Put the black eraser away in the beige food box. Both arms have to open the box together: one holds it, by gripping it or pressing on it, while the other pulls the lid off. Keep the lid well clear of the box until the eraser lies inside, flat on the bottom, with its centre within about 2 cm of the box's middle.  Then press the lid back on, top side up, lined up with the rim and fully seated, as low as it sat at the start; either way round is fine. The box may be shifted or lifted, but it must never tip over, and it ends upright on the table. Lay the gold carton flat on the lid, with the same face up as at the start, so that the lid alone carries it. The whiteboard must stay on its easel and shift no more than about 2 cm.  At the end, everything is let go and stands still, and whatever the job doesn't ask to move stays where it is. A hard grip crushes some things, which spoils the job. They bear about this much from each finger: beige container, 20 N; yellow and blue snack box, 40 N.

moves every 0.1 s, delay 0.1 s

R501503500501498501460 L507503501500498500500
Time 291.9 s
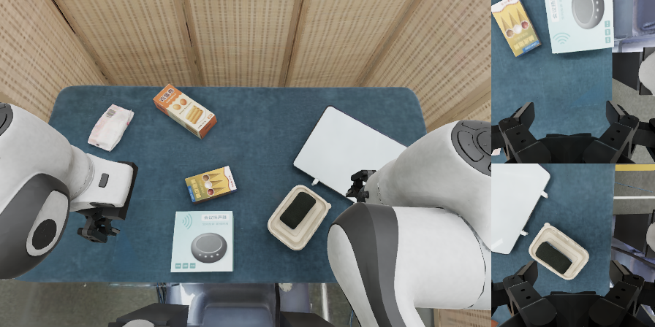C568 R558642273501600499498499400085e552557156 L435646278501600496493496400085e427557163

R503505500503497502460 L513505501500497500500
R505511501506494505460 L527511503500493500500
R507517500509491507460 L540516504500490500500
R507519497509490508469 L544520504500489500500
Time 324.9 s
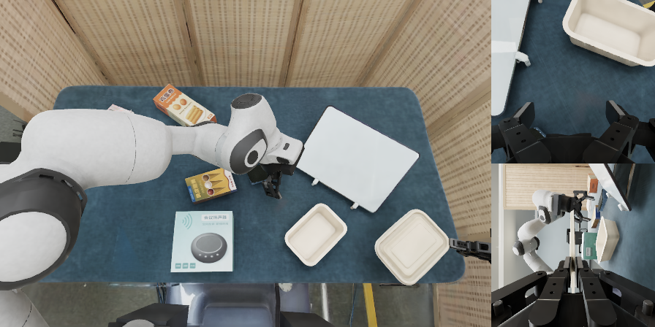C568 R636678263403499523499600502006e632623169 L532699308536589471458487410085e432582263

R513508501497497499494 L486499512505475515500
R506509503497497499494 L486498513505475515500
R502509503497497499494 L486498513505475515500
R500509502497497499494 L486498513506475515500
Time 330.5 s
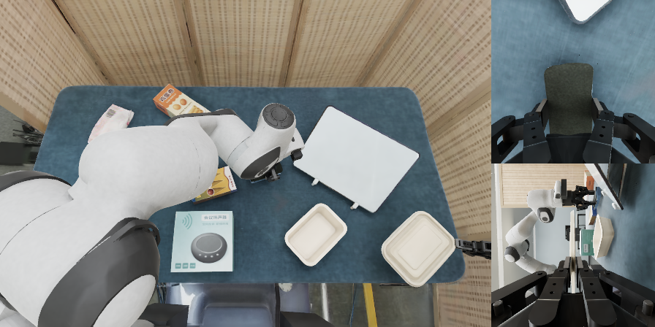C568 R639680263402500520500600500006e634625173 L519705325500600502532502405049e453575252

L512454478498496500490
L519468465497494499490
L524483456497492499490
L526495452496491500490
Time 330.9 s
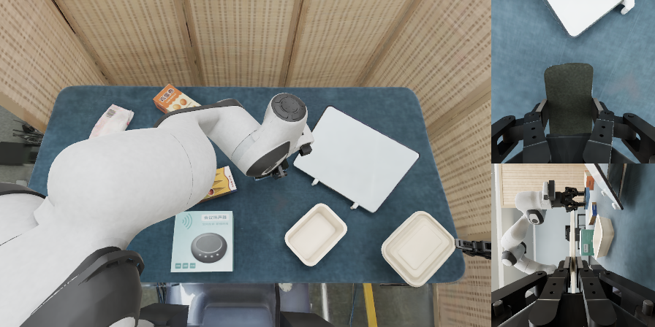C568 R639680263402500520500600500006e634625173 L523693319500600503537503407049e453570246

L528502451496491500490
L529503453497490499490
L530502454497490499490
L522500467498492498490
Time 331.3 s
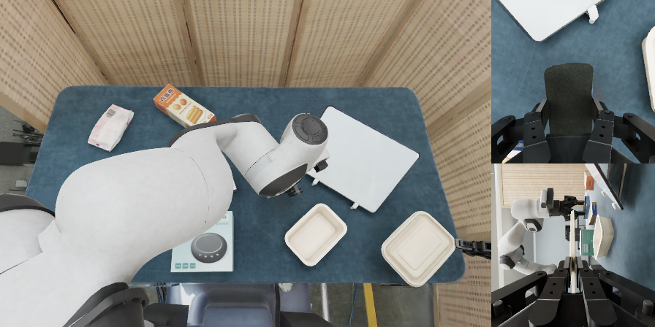C568 R639680263402500520500600500006e634625173 L531694306498600501545502411049e455567242

L522499467498493498490
L523499466498492498490
L526500461498491498490
L522500468498493498490
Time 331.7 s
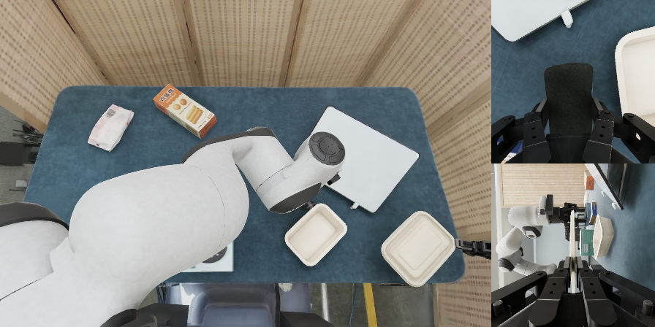C568 R639680263402500520500600500006e634625173 L537694297498600501552502414049e458567239

L524500466498492498490
L525499464498491498490
L526499463498491498490
L522499468498493498490
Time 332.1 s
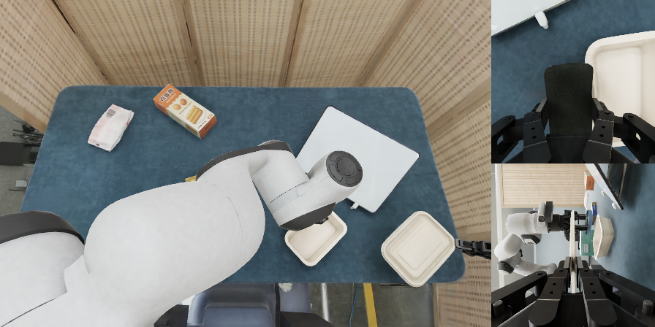C568 R639680263402500520500600500006e634625173 L544694287498600501558502419049e461566236

L520499470498494498490
L517500475498494498490
L515500477498494498490
L514500480498495498490
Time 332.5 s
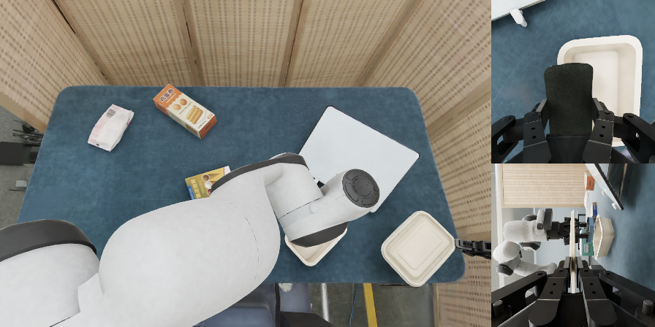C568 R639680263402500520500600500006e634625173 L549695280498600501563502422049e463566234

L512500482498496498490
L511499485498497498490
L509500486498497499490
L509500487498497499490
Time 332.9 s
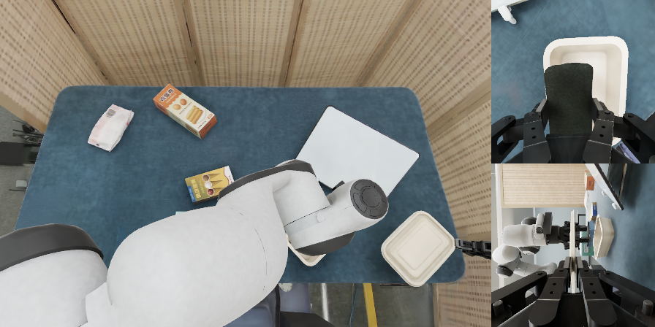C568 R639680263402500520500600500006e634625173 L552695276499600501565502424049e464566233

L509500487498497499490
L509500487498497499490
L507500490498498499490
L506500492498498499490
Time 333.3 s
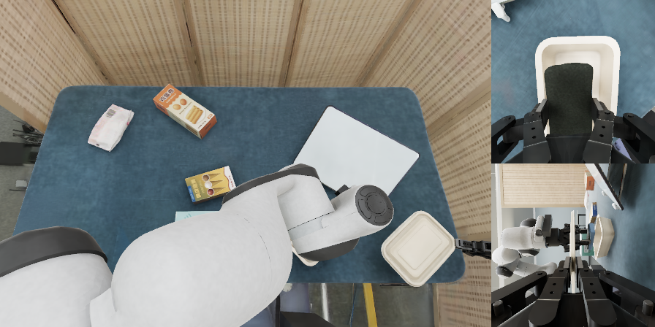C568 R639680263402500520500600500006e634625173 L553695274499600501566502425049e465566232

L504500495
L503500496
L503500496
L503500496
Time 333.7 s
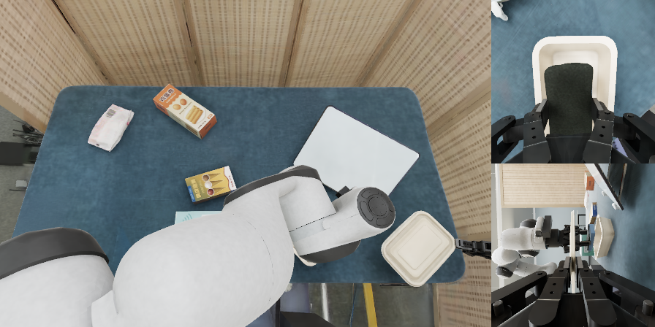C568 R639680263402500520500600500006e634625173 L553695273499600501567502426049e465566232

L503500496
L503500497
L502500498
hold
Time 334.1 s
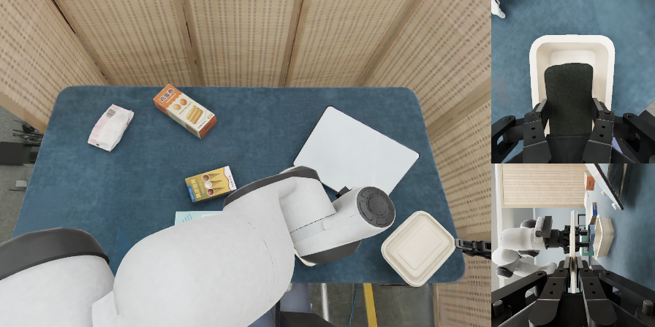C568 R639680263402500520500600500006e634625173 L554695272499600500568500427049e465566232

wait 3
L501502501
L501505501
L501513501
L501521501
L501521501
L502525501
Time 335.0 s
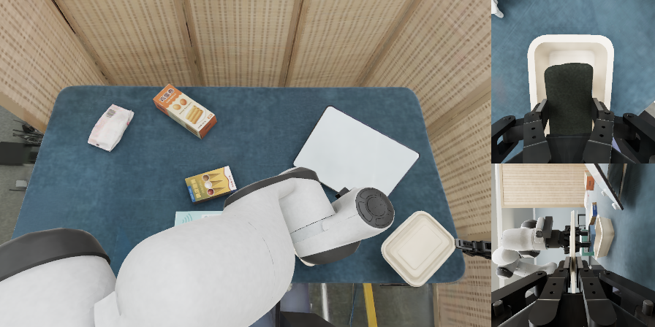C568 R639680263402500520500600500006e634625173 L554696272500600500568500427049e466566232

L502525502500502500490
L503524503
L502522503
L502521504
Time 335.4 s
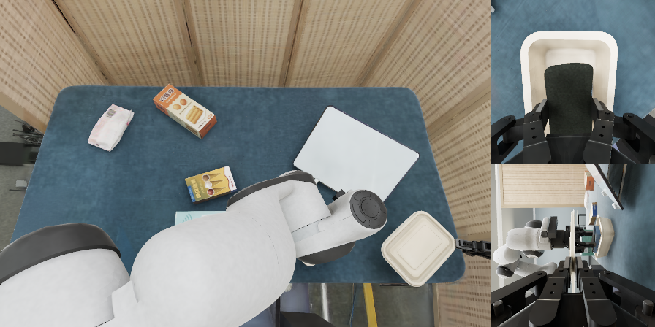C568 R639680263402500520500600500006e634625173 L554701271500600499568499427049e467568233

L502519504
L502519504
L502516505
L503515505
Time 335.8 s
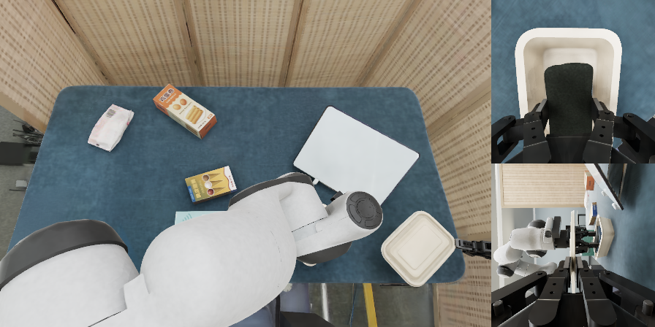C568 R639680263402500520500600500006e634625173 L554704271501600498568498427049e468569234

L503515505
L503513505
L503512505
L503511505
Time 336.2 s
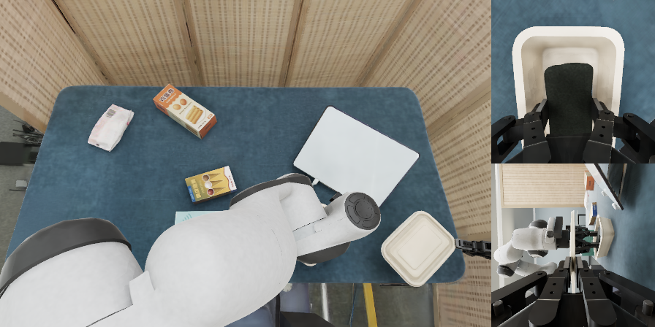C568 R639680263402500520500600500006e634625173 L554705271501600498568498427049e469570235

L503510505
L503509505
L503509504
L504506503
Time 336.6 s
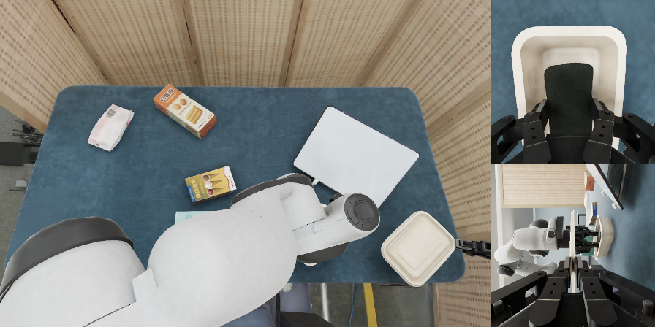C568 R639680263402500520500600500006e634625173 L554706272500600500566500425049e470571236

L504504502
L503501501
hold
L499497500
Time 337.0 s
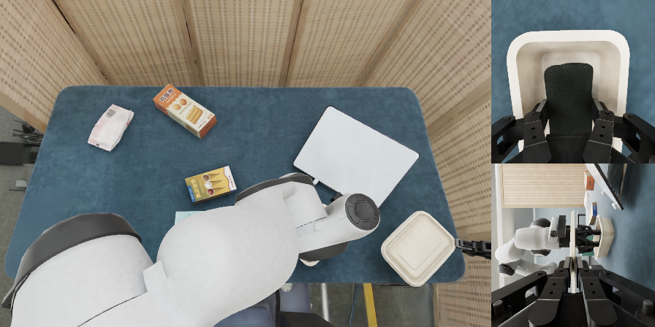C568 R639680263402500520500600500006e634625173 L555708273500600500566500425049e471572237

L498497500
L498498500
L498498499
L498498499
L498498499
L498498499
L498498499
L498498499500500500514
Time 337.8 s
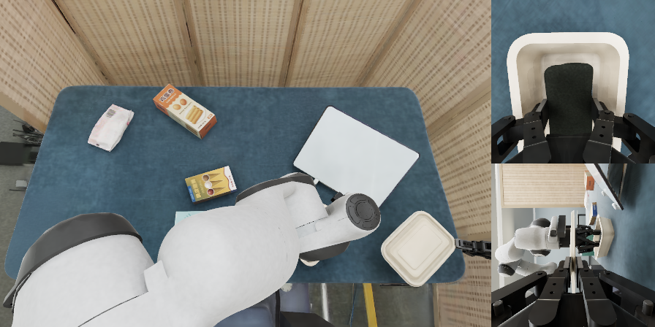C568 R639680263402500520500600500006e634625173 L555708273500600500567500426049e471572237

L498498499500500500510
L498498499500500500510
L498498499
L498498499
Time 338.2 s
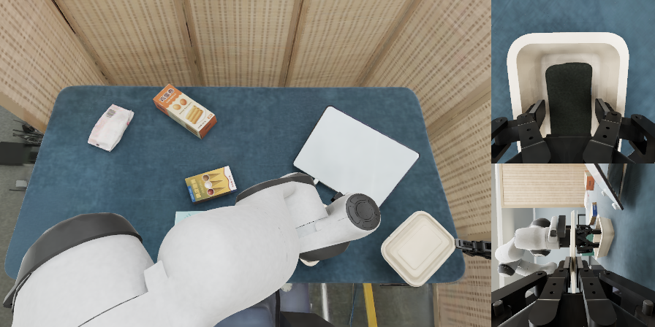C568 R639680263402500520500600500006e634625173 L555708273500600500567500426059e471572237

L497498499
L497499499
L497499499
L498500499
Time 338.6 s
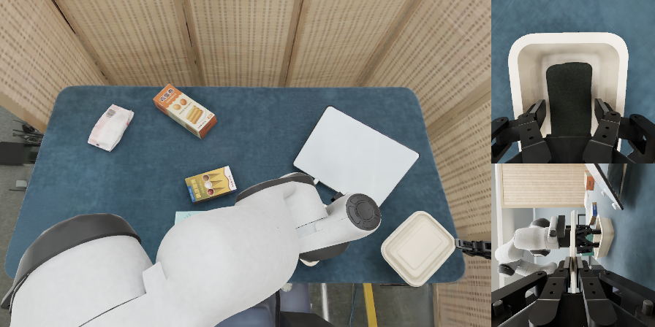C568 R639680263402500520500600500006e634625173 L555707273500600500567500425059e470572236

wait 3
L500499501
L500498501
L500494501
L500491500
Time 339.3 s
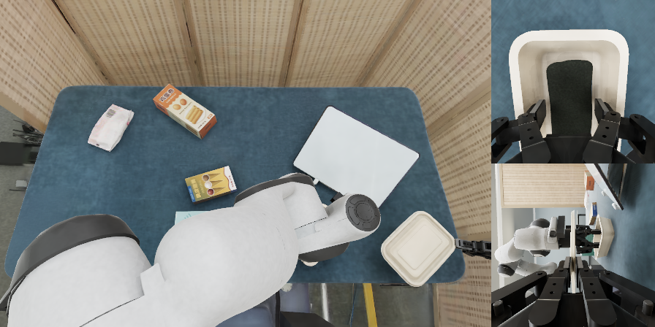C568 R639680263402500520500600500006e634625173 L555707272500600500567500425059e470571236

L500487500
L499485499
L499477497498500500509
L499471496498500500509
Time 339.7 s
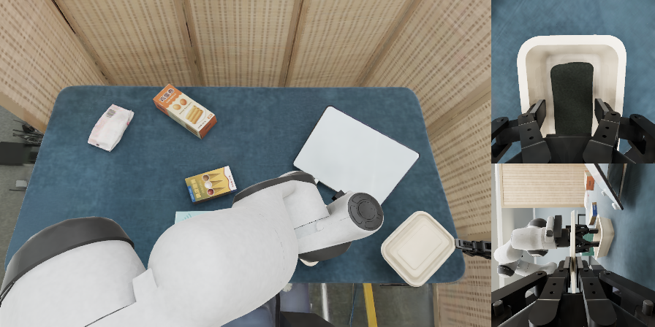C568 R639680263402500520500600500006e634625173 L555703274500600501567501426059e468569234

L494458490498500500509
L488448485
L481440479
L476434476498503500500
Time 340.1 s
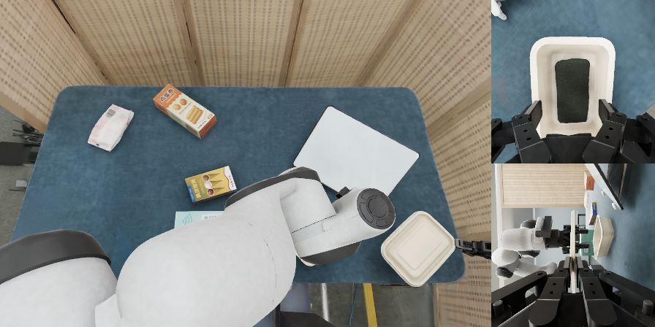C568 R639680263402500520500600500006e634625173 L553690272500600501569501427068e463564228

L479452481498503500500
L485471487498503500500
L493491492498502499500
L499502494497502499500
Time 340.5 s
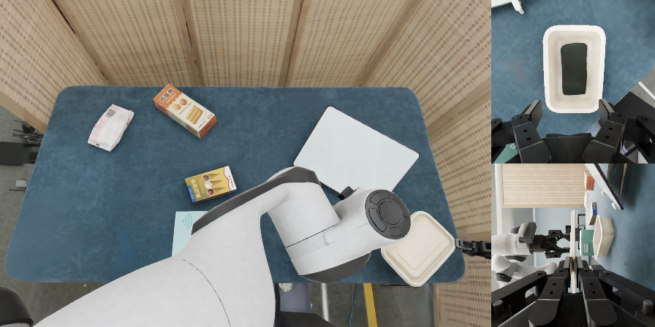C568 R639680263402500520500600500006e634625173 L548677268499600503568503427068e456557220

L502506495496503499500
L504505496496503498500
L505503498497502498500
L506503500
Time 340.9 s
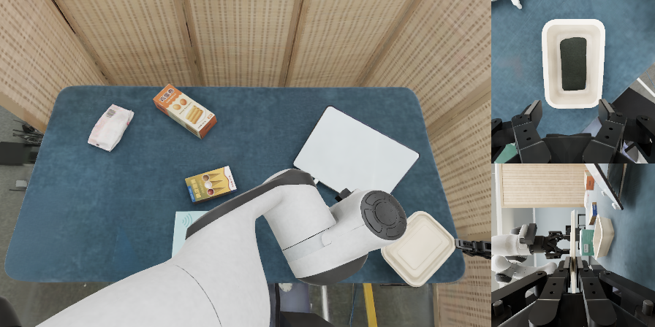C568 R639680263402500520500600500006e634625173 L547678267499600500567501426068e455557219

L505503501
L505503501
L505502501
L504501501
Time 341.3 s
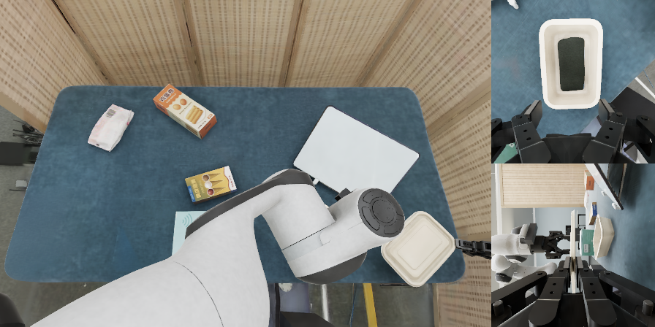C568 R639680263402500520500600500006e634625173 L547678266500600499567500425068e456557220

L503500501
L502499501
L502499501
hold
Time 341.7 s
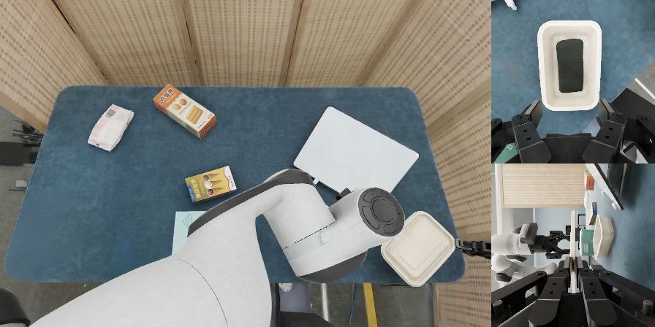C568 R639680263402500520500600500006e634625173 L548679267500600499567499425068e456557220

hold
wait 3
R492501502
R485503503
R471505506499500499494
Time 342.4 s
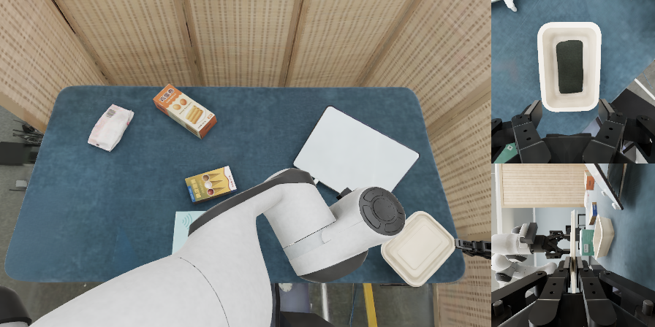C568 R638680263402500520500600500006e634625173 L549678267501600499567499426068e456557220

R459508509498500498494
R452508509498500497494
R447507506497500496494
R446506503497500496494e492481475
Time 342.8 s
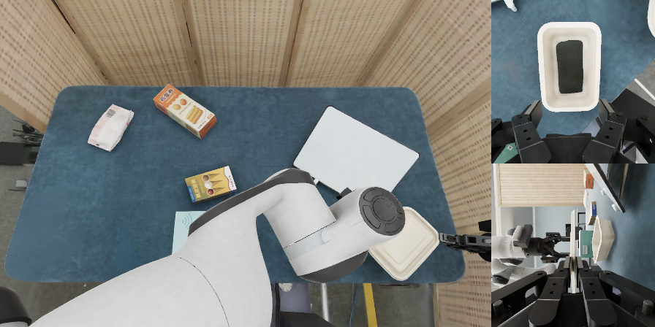C568 R628683269402500519500600500006e633625172 L549678267501600499567499426068e456557220

R445506500496500495494e491480475
R458503497497501496494
R457504497497501496494
R456506498496501496494
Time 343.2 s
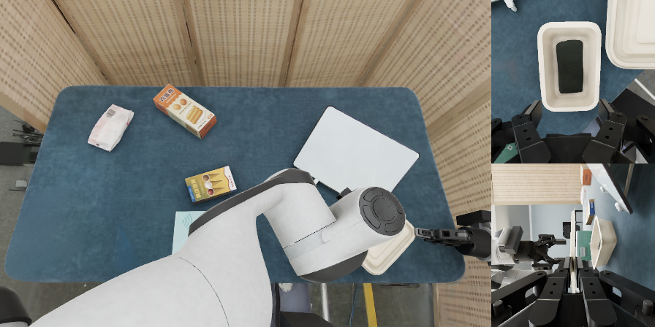C568 R615684271402502517502600499006e632624168 L548679267500600499567499426068e456557220

R451509500496501495494
R458507498496500495494
R456507498496500495494
R455508497495500495494
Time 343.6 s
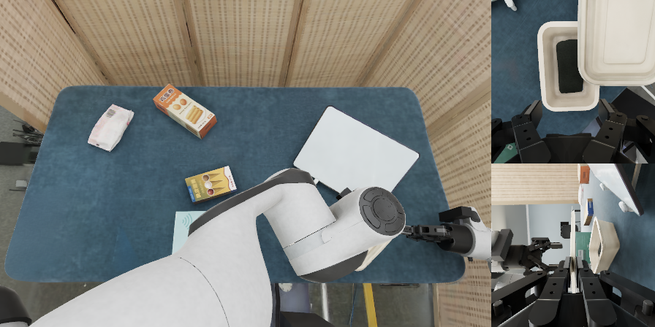C568 R604686274401504516504600498006e632623167 L548679267500600499567499426068e456557220

R452509498495501495494e495486488
R460508496496501496494e495488488
R462508495496501496494
R467508495497501497494
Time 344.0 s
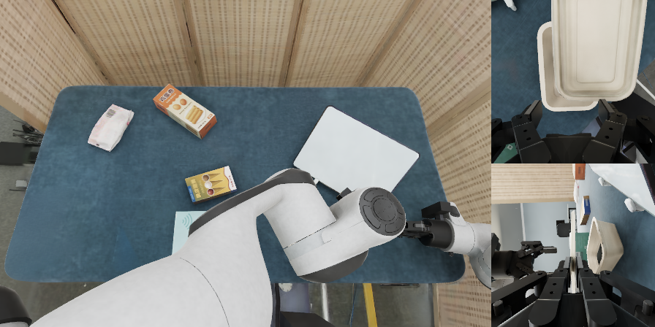C568 R592688276401507515507600496006e632622167 L548679267500600499567499425068e456557220

R469508495497502497494
R472508495497502497494
R475508494496502497494
R481507493496501498494
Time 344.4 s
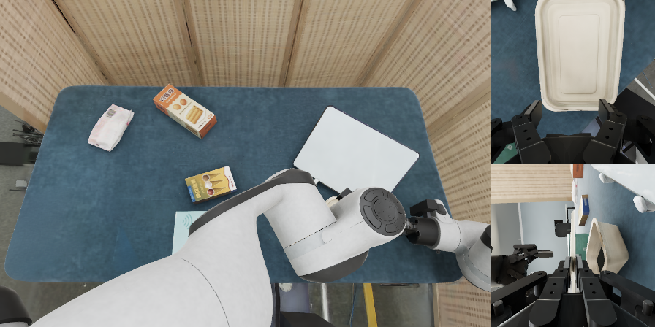C568 R585689278401508515508600495006e632622167 L548678267500600499567499425068e456557220

R485509492497501498494
R487510492497501498494
R487512493497502498494
R486514493497502498494
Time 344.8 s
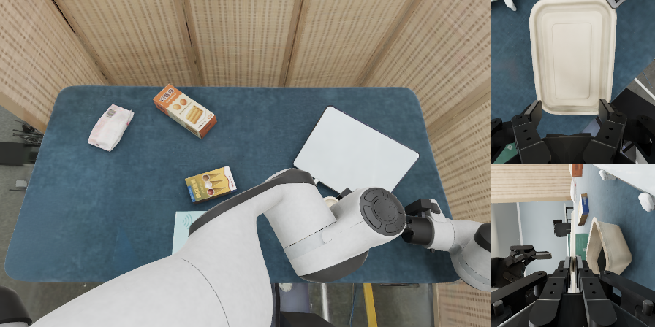C568 R583690278401509515508600495006e632622167 L548678267500600499567499425068e456557220

R485514493497501498494
R486514493497501498494
R488511494e499498497
R491510494e499498496
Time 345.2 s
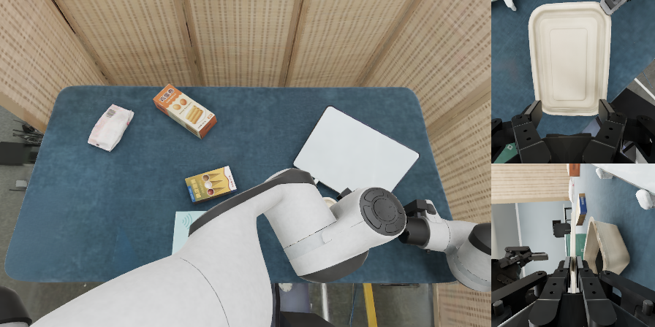C568 R581692278402510515509599494006e632622167 L548678267500600499567499425068e456557220

R492508494
R493507495
R493507495
R492506495
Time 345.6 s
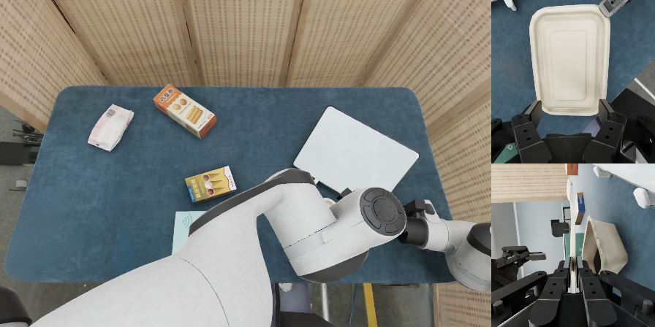C568 R581693278402511514510599494006e632622167 L548678267500600499567499425068e456557220

R493505495
R495503495
R498501496
R501500497
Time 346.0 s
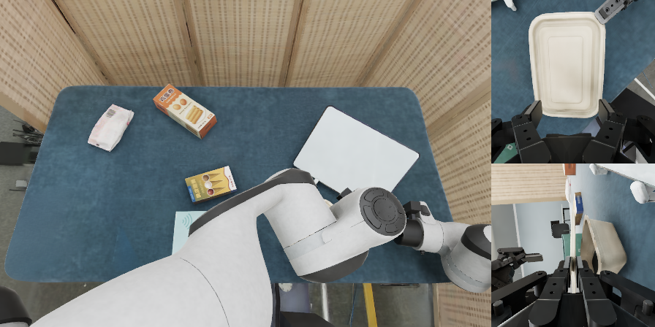C568 R578694277402511515510599492006e632622166 L548678267500600499567499425068e456557220

R502499498
R502499498
hold
hold
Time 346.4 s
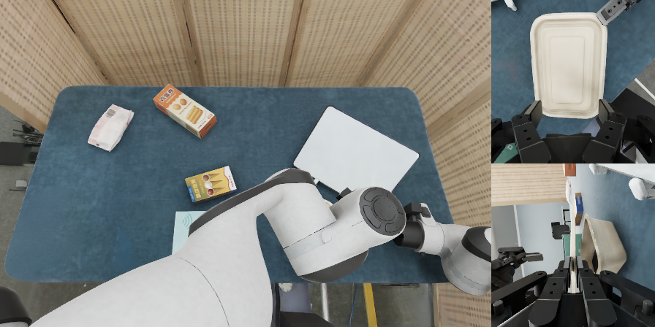C568 R579694276402511516509599492006e631622165 L548678267500600499567499426068e456557220

hold
hold
hold
hold
hold
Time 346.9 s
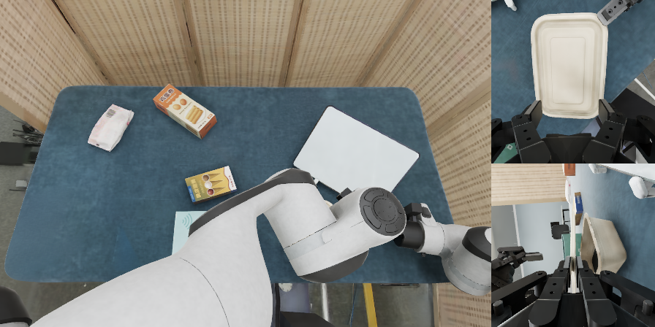C568 R579694276402511516510599492006e631621165 L548678267500600499567499426068e456557220

hold
hold
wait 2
R500501501 L501501502500500500460
L503502503500500500460
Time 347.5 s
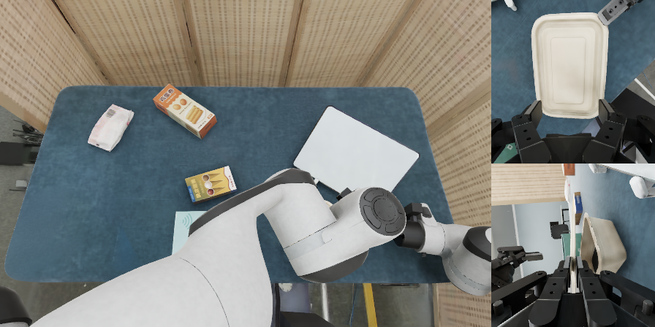C568 R579694276402512516510599492006e631621165 L548678267500600499567499426067e456557221

R500503501500499501494 L508506508500500500460
R500504500 L513510512500500501460
R501506500 L517515514500500501463
R502507500500499502494 L520519515499500500473
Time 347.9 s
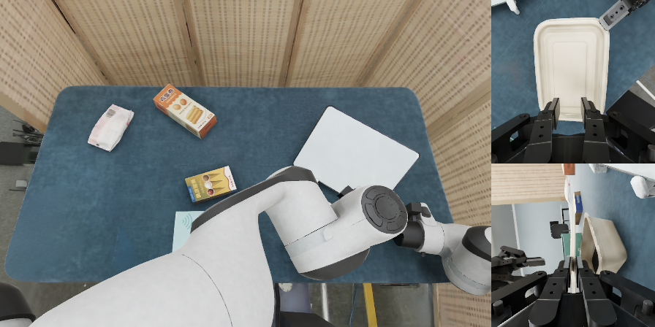C568 R578694276402511515510599492006e631621166 L550679269500600501567501426013e458558222

R503508500 L517523512499500500487
R503508500 L513525508
R503506500 L509519505
R503505501 L508518503
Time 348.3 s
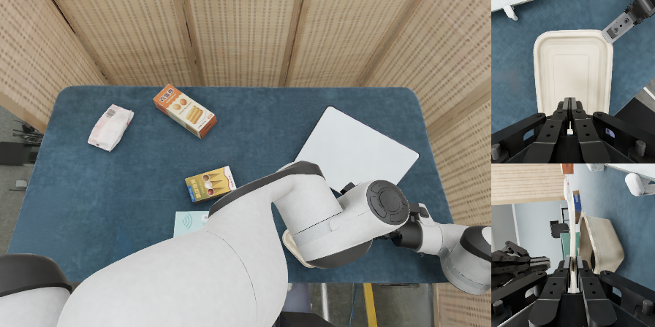C568 R578695276402511515510599491006e632621166 L552684271498600499567501426001e461561226

R503505501 L508515503
R503505501 L507514503
R503505501 L507512502
R503505501 L507513502
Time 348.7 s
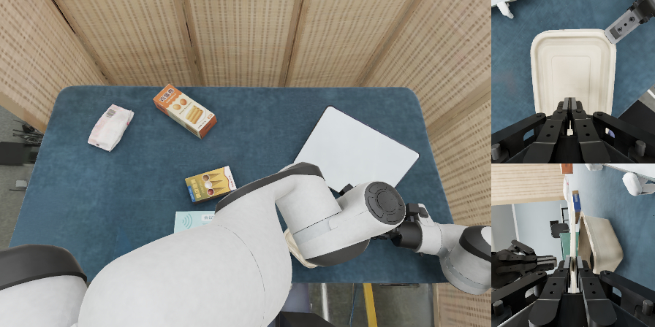C568 R578696276402511515510599490006e632621167 L553687272498600499567501426001e463563228

R503505501 L507513502
R503504501 L506514502
R502503502 L506514502
R501502502 L506512502
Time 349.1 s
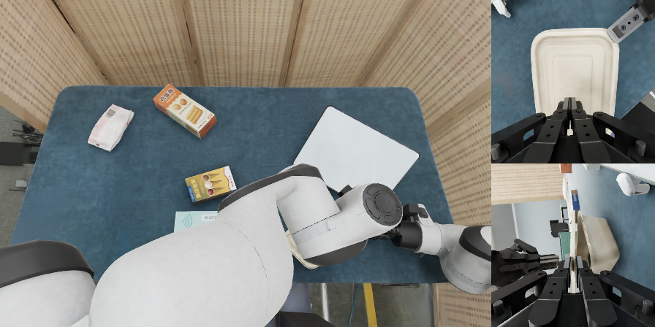C568 R579697276402511514510599491006e632622167 L553690272498600499567501426001e464564229

R500502502 L506509502
L506506502
L506505502
L506504502
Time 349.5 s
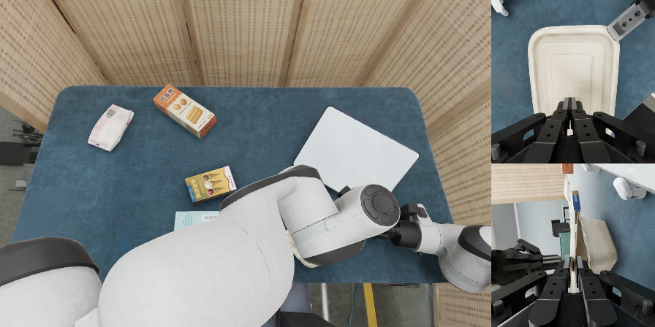C568 R579697276402510514509599492006e632624168 L553691272498600499567501426001e464564230

L505504502
L503504501
L502502501
hold
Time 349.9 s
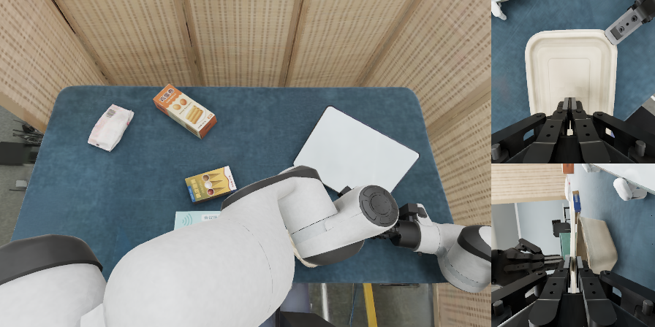C568 R579697276401509514508599492006e632624168 L554692272500600500567500426001e465565230

hold
hold
hold
hold
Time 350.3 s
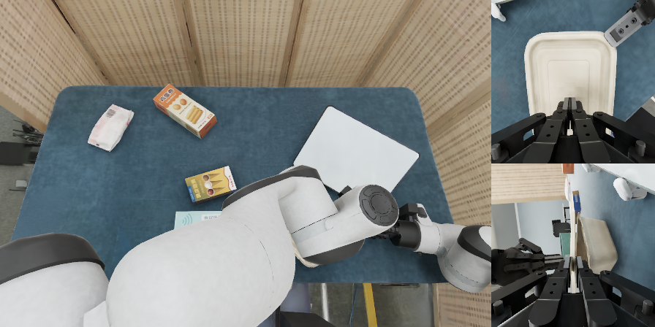C568 R579697276401509514508599492006e632624167 L555692272500600500567500426001e465565230

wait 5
R500499498500500500518
R500499498500500500518
R500499499500500500518
R499499499500500500507
